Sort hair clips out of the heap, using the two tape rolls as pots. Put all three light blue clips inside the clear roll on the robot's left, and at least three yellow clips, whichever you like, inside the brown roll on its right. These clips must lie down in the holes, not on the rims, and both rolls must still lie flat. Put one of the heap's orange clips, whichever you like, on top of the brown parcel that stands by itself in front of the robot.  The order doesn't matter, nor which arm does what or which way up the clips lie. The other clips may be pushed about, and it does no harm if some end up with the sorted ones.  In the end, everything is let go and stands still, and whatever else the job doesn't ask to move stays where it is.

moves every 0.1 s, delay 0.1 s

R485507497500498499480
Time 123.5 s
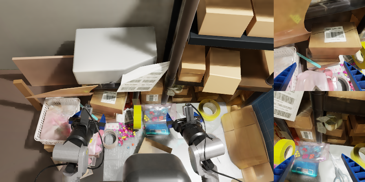C561 R553763364483558580598503519102e579756256 L450764362513557581599502483102e437762253

R470515494499496498480
R454528490496486494468e511496502
R450536489495479489477e523492511
R456536490495475485468
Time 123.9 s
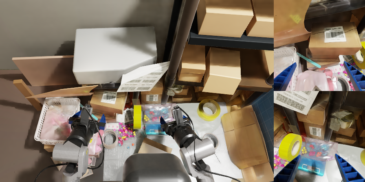C561 R540771361477561576595497531069e580756257 L450764362513557581599502483102e437762253

R460532492495474485478
R466528494495474485468
R468527494495474485477e514485539
R469526495495474486487e511483543
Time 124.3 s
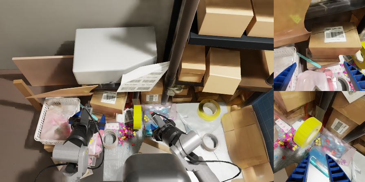C561 R524784357466572560575482564028e585752267 L450764362513557581599502483102e437762253

R470525495495473485500
R470524495496474485500
R469524494496475485500
R464527492495474485500e478481546
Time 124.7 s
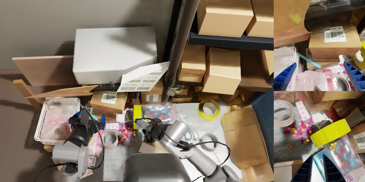C561 R512795354463584540540475588021e584746284 L450764362513557581599502483102e437762253

R461528492495474485500e470478546
R460531493496476486500
R455535492496479488500
R467534496497488493500
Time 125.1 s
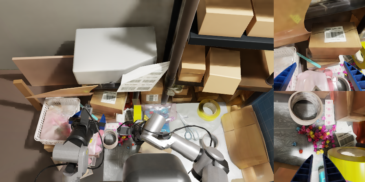C561 R496807350470593522501477597021e571740298 L450764362513557581599502483102e437762253

R480530500499495496500e474492511
R494518501e490493508
R499505501
hold
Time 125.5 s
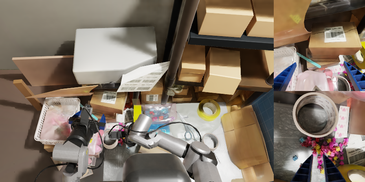C561 R488817350473595518492479597021e561738302 L450764362513557581599502483102e437762253

hold
hold
R496504502
R493508505
R494511503
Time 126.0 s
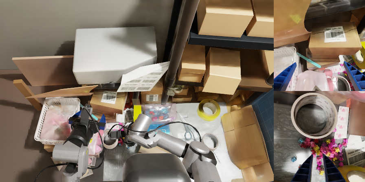C561 R488817350473594519492479597021e560738303 L450764362513557581599502483102e437762253

R497512501
R500512501e498496504
R501511500e499495504
R504506502
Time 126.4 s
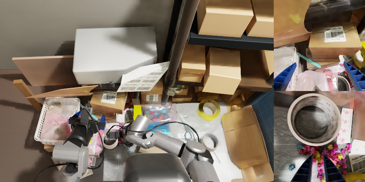C561 R485822351472594518492479597021e556737303 L450764362513557581599502483102e437762253

R502502501
R501500501500499500479
R501500501500499500479
R501500501500500500492
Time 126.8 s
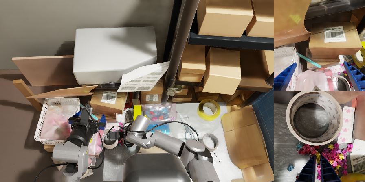C561 R486823351473595518491479597008e556737303 L450764362513557581599502483102e437762253

R502500501500500500493
R501500501500500500493
hold
hold
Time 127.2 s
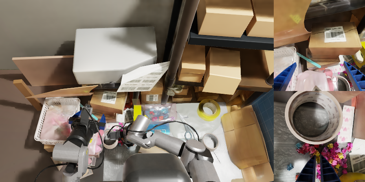C561 R486824351473595518491479597008e557736304 L450764362513557581599502483102e437762253

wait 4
R500490500
R500480499
R508472501
R516469501
R536468502500501499493
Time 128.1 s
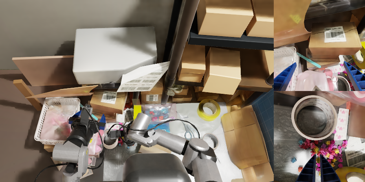C561 R488815350473595517491479597008e562734305 L450764362513557581599502483102e437762253

R550469501499501499493
R564475500498502497493e555478501
R570479498497503496493e555473499
R575484499497503494493
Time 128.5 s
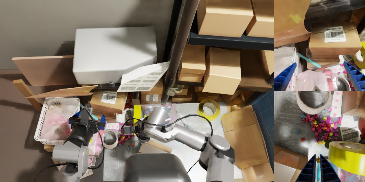C561 R505805350474595516493482598008e577729306 L450764362513557581599502483102e437762253

R575488498497504493493
R576494496496505493493
R575498495495505494493
R576502495495505493493e534473485
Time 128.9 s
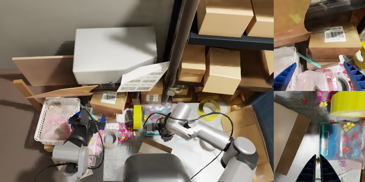C561 R538799349484598511496488599008e598719302 L450764362513557581599502483102e437762253

R577504494495505493493e530473486
R578508494495505492493
R577511493495505493493
R575515490495504495493
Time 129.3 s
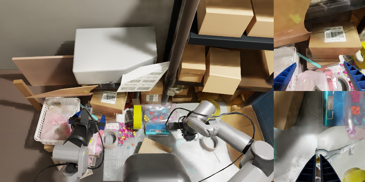C561 R565800348493600506501494600008e608711296 L450764362513557581599502483102e437762253

R575517490496505495493
R566522490498504496493
R557526490498503498493
R538530491
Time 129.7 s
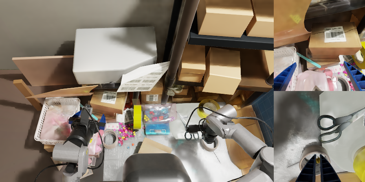C561 R593807346499600502504499600008e614709290 L450764362513557581599502483102e437762253

R522531494
R506528495
R504523496
R501513497500500499514
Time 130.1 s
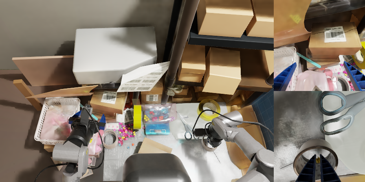C561 R604819344499600500506500600008e613714289 L450764362513557581599502483102e437762253

R501505497500500499507
R500501497
R502501498
R502501498
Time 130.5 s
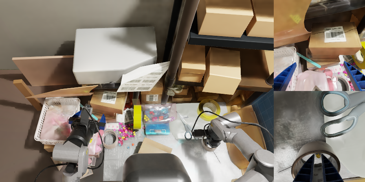C561 R603821344500600501506499600015e612715289 L450764362513557581599502483102e437762253

R502501498
R501501498
hold
hold
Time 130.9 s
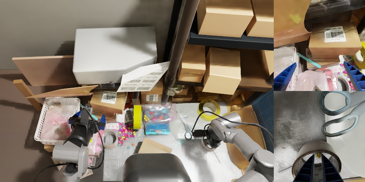C561 R604822344500600500506500600015e612716289 L450764362513557581599502483102e437762253

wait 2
R499489500
R498478500
R488472502
R477472504
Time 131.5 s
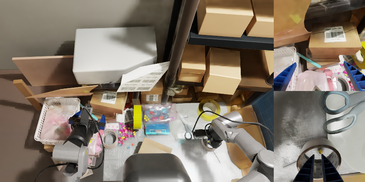C561 R604818343500600500506500600015e614713288 L450764362513557581599502483102e437762253

R458474505501497502500
R446475505502496503500
R434479506503494505500
R429482505503493506500
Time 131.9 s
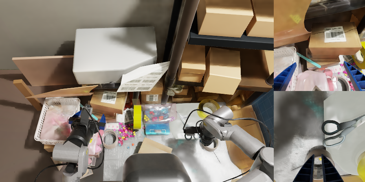C561 R586807343498600501505499600015e614709290 L450764362513557581599502483102e437762253

R426484505503491507500
R427484505504490508500
R427487506504490508500
R427489506504490508500
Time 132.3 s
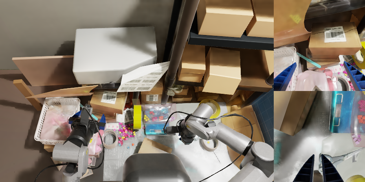C561 R558801344488599504494495600015e608712296 L450764362513557581599502483102e437762253

R425493505504490509500
R426497505503490509500
R427503506503491507500e463512522
R428507507503492506500e458512521
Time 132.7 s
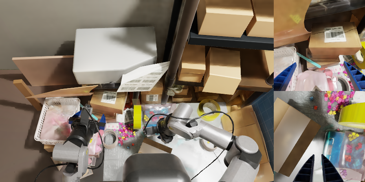C561 R532799346477597506483489598015e598718303 L450764362513557581599502483102e437762253

R429512505502494505505
R430515506502495504505
R437521505501497502500
R444525505
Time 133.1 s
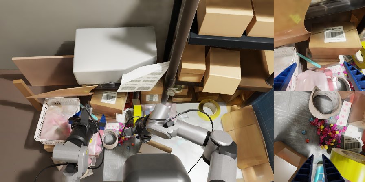C561 R500805349469595508475484595019e577724310 L450764362513557581599502483102e437762253

R462527504
R477525503
R492515502
R497505499
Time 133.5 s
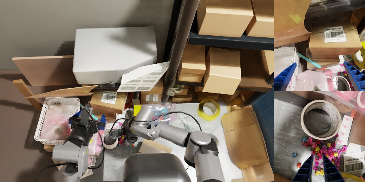C561 R487814350468595508474484595019e561728310 L450764362513557581599502483102e437762253

hold
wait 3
R496505501
R493511502
R494514501
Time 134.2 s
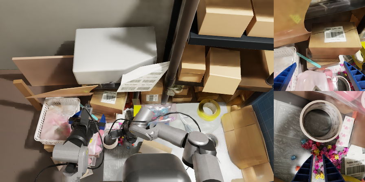C561 R485817350468595508474484595019e558729310 L450764362513557581599502483102e437762253

R497515500
R500513499
R501511499
R499506499
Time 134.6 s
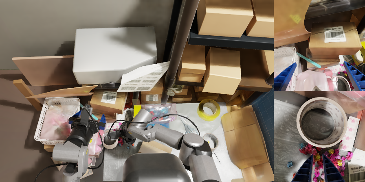C561 R484823350468595508474484595019e555730308 L450764362513557581599502483102e437762253

R497502499
R497500499500500500481
R499499500500500500481
R500499501500500500493
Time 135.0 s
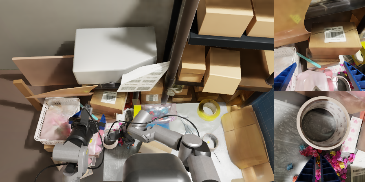C561 R484824350469595507474484595008e554731308 L450764362513557581599502483102e437762253

R500499501500500501493e501495504
R499499501500500501493e501495504
R502500502
hold
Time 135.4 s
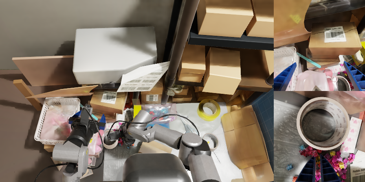C561 R483824350468594508474484595008e554730309 L450764362513557581599502483102e437762253

hold
hold
hold
hold
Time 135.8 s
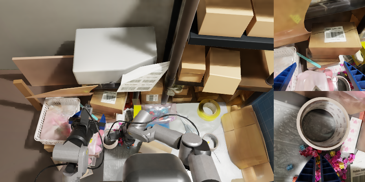C561 R483824350468594507474484595008e554730309 L450764362513557581599502483102e437762253

hold
R500490501
R500481501
R505475502
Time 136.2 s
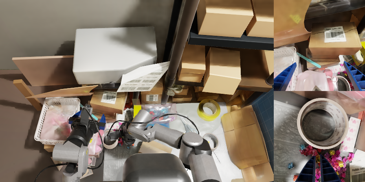C561 R484822350468595507475484595008e556729309 L450764362513557581599502483102e437762253

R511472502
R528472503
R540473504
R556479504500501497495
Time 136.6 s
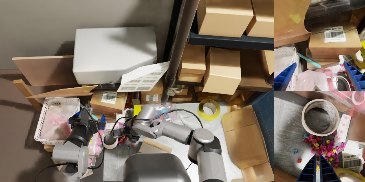C561 R491811351468594507474484595003e566724312 L450764362513557581599502483102e437762253

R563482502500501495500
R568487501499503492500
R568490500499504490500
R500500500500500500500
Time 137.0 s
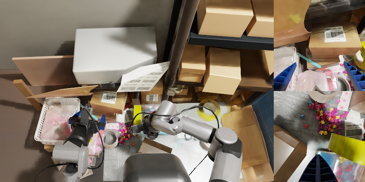C561 R517804352477597508476487596000e583719311 L450764362513557581599502483102e437762253

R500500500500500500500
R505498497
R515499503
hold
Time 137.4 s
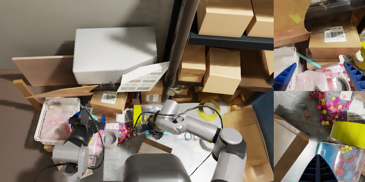C561 R521804352479597508476487596000e586717310 L450764362513557581599502483102e437762253

hold
R499490499500503501514
R498480499500506502513
R490480501500511503510
R482486500499516504500
